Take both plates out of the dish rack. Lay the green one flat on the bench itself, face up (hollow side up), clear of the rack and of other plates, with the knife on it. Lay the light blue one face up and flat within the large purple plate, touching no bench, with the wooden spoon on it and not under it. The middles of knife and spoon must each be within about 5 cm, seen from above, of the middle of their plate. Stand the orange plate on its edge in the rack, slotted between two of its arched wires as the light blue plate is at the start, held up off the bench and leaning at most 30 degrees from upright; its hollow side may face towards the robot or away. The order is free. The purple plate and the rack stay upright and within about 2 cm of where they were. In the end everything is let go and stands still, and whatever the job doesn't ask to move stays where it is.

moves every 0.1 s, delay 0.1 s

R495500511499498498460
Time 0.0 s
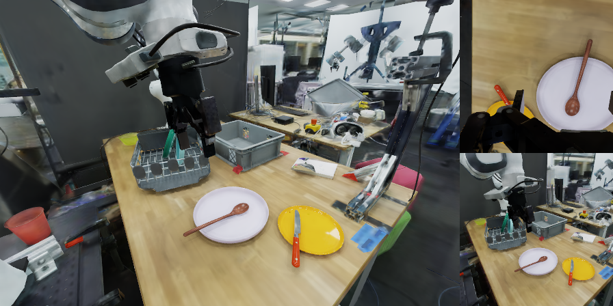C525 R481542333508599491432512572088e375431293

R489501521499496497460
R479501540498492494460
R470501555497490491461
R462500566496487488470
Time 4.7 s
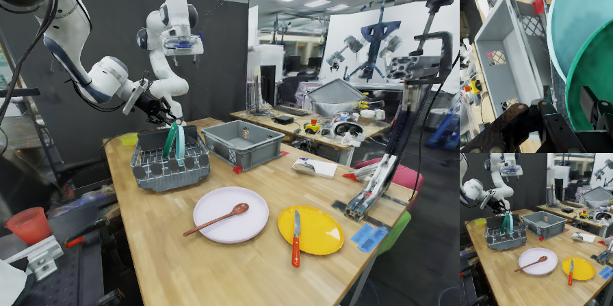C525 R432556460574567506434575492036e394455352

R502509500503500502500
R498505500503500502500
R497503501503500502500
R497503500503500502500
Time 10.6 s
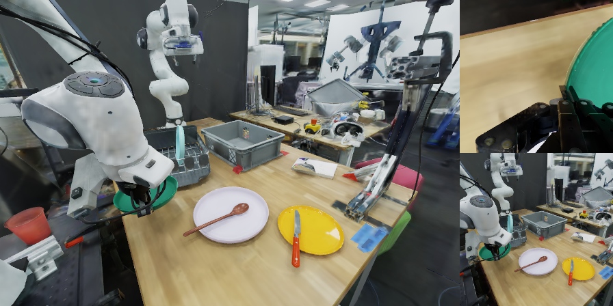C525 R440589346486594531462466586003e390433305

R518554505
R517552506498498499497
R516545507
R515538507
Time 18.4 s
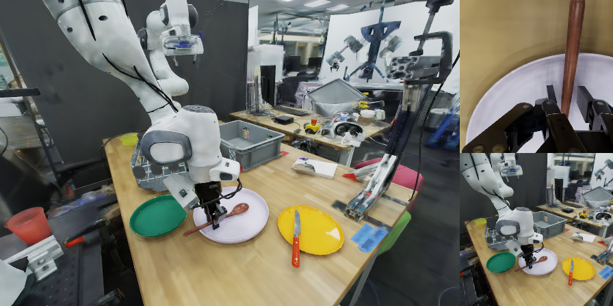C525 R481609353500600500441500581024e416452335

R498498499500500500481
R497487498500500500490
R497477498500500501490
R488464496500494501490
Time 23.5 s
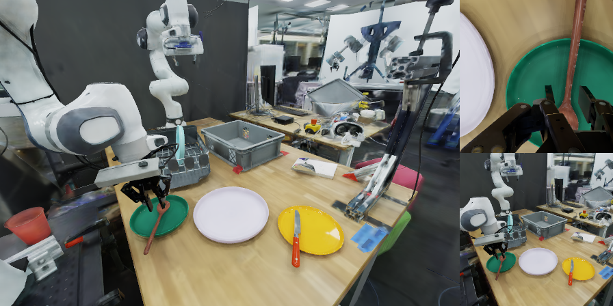C525 R438591361514599502402514483032e391434312

R490408575513494455500e440488443
R497408582514495452500e446492459
R502410589515495451500e455495474
R503418594515495455500e468498493
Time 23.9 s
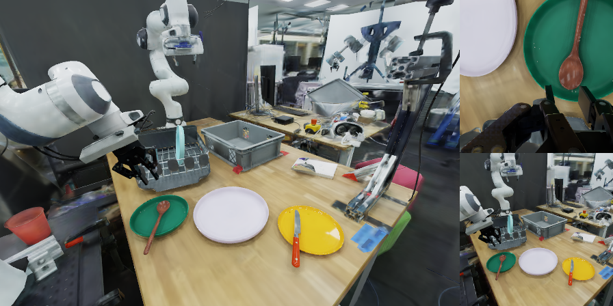C525 R434577376538592508410539478032e383431304

R500430594515496462500
R497448589513497471500
R497463585510497476500
R497475586509498480500
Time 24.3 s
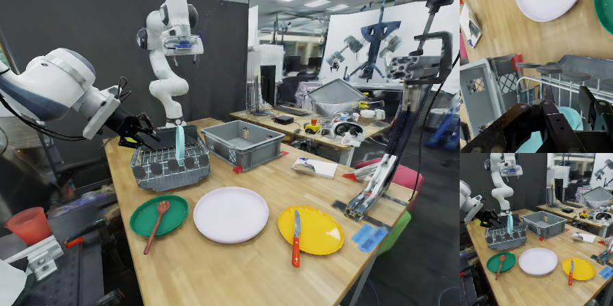C525 R432557405569569522434572478032e377432308

R496483589508498483500
R496486586507498485500
R496488583507498486500
R497488572507498487500
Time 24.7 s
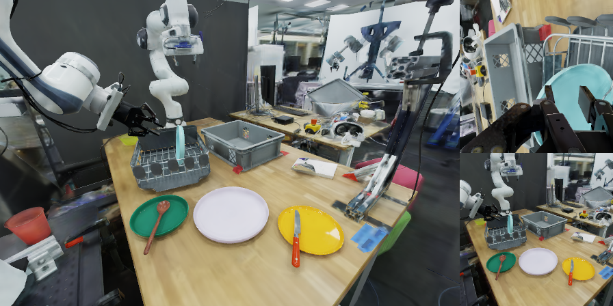C525 R429554424576560525444580479032e380435321

R498487562507499488500
R500486543507499491500
R501485527507500493500
R503484516507500494500
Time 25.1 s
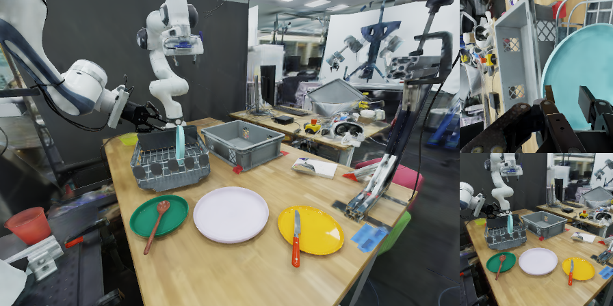C525 R428555440579555527450584478032e384440333

R503482509507500494500
R502481507506500495500
R501481506506500495500
R501484505505500496500
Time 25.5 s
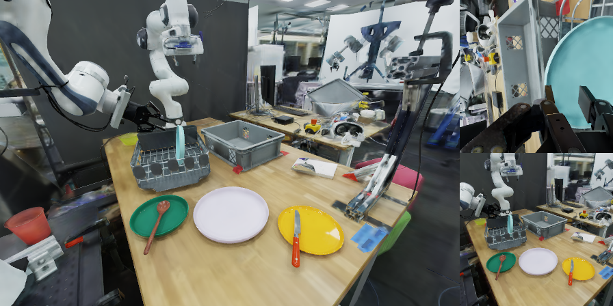C525 R429554442580553528451585480032e384441335

R500488502504500497500
R501492499
R501495497
R502498496
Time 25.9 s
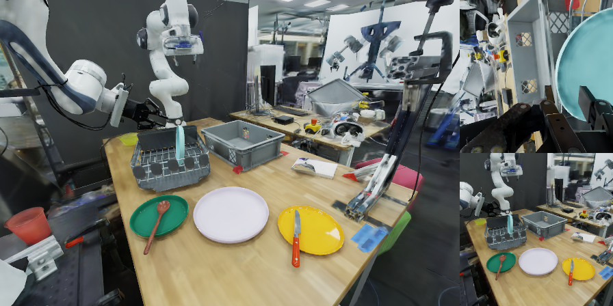C525 R428551444582549530454587484032e383441335

R501500496
R500502496
R499502497
R499502498
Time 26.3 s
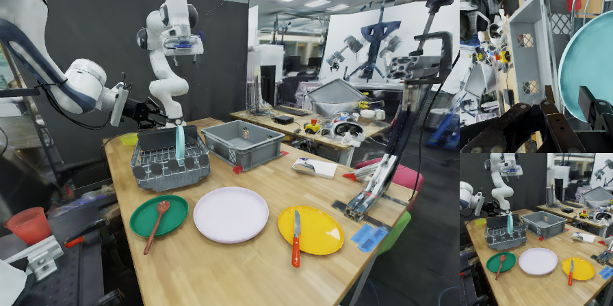C525 R429550443582548530454587484032e383440334

hold
hold
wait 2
R507505504
R514509506
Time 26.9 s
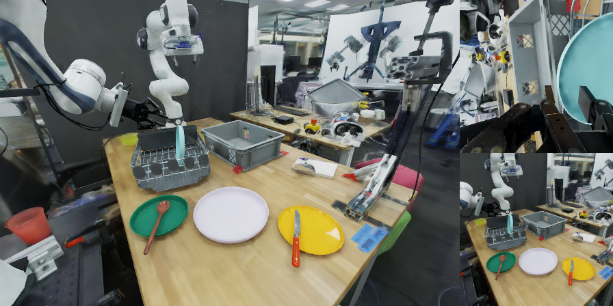C525 R429550442582548530455588484032e383440334

R521514509499500502500
R526520512
R527523515499500503500
R527524518
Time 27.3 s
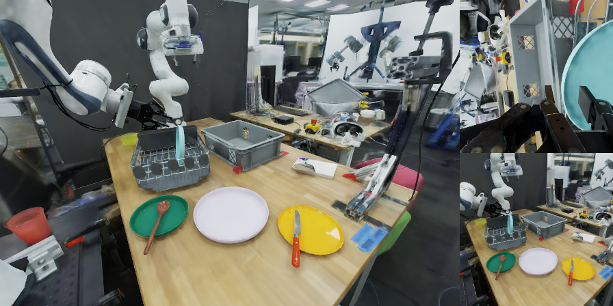C525 R434552443582548530455588483032e385441335

R523523518
R520521517
R513516515
R507512513
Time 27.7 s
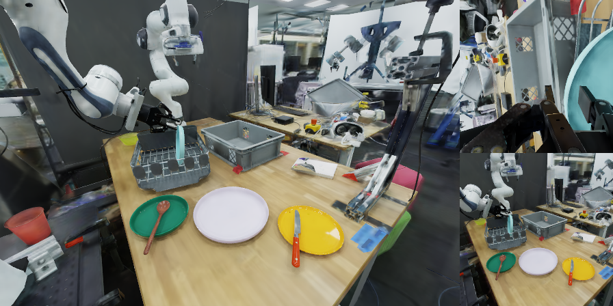C525 R441556445582549529454587483032e388443339

R504509511
R503508510
R503507509
R502507509
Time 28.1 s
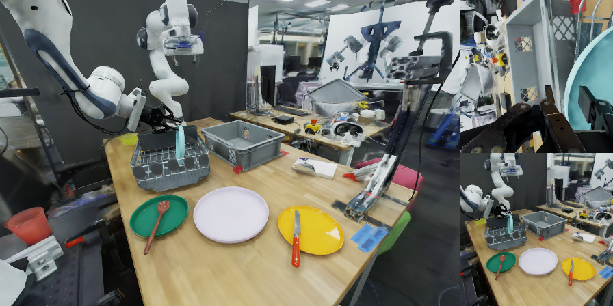C525 R441557445582549529454587483032e388444340

R503507508
R502506506
R501504503
R499501502
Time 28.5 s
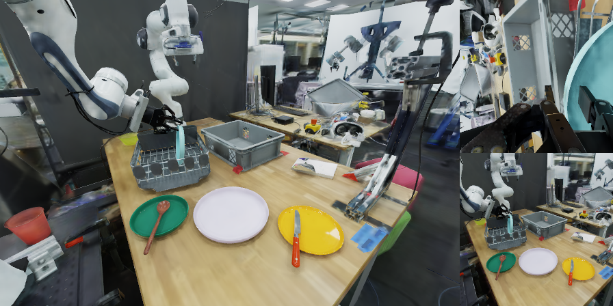C525 R442559447581550529453586483032e389445341

hold
R498498499
R499498498
R500498497
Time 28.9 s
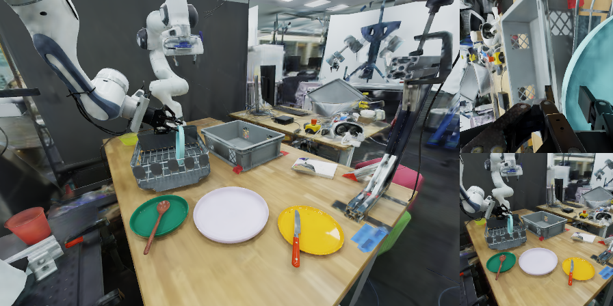C525 R442559448581551530452586483032e390446342

R501498497
R501498497
R500498497
R500498498
R500498498
R500498498500500499468
R500497498500500499468
R500497498500500499471
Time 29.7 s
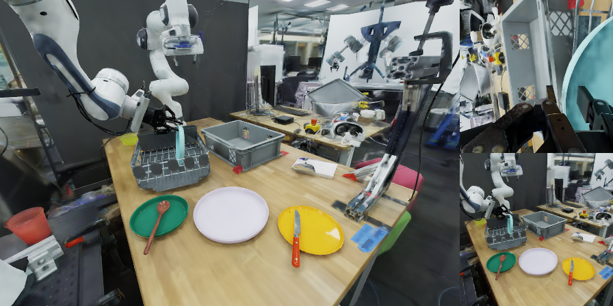C525 R442559448581551530452586483024e390446342

R500497498500500499480
R500497498500500500490
R500498498
R502486499
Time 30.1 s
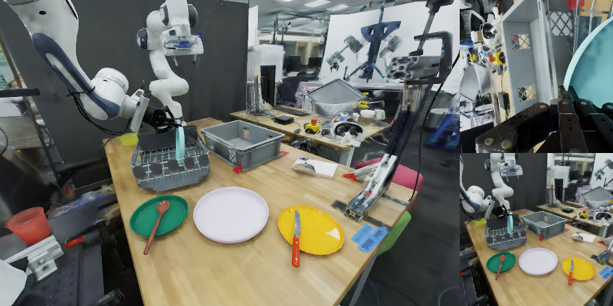C525 R442559448581550530452586483003e390445341

R504475500
R507459501
R509448499499501502497
R511458484500507511497
